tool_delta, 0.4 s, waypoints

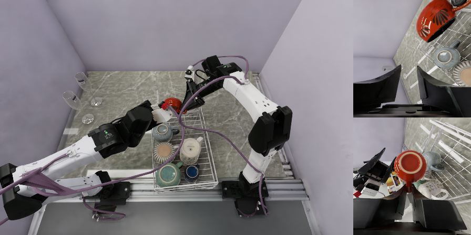R 35 592 403, -85 50 -17, 45 85 26, 13. L -119 576 371, 21 43 88, 54 70 -47, 47. Camera 854, 1 86 51, 100 -1 0

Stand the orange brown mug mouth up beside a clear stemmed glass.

R500447479508489556487 L580560462502520542499
